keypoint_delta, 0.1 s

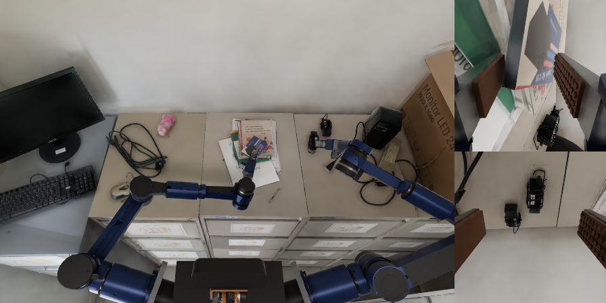R 419 937 615, 8 82 57, -99 1 13, 74. L 121 1082 647, 23 43 87, 11 -90 42, 42. Camera 1134, -1 85 53, 100 1 0

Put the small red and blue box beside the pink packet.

R500500500505500499496500501 L501495502499507498500497502
